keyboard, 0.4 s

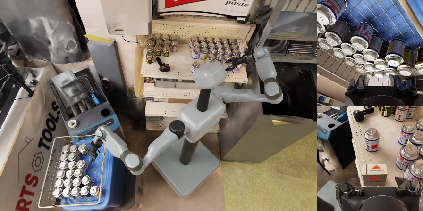R 532 1367 1185, -63 74 22, 33 0 95, 89. L -534 1590 467, -52 69 -51, 78 14 -62, 56. Camera 1503, 0 86 51, 100 0 0

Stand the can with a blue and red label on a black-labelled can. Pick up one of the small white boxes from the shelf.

R> a1 r1 L> a13 f10 s32 k11 q6 l2
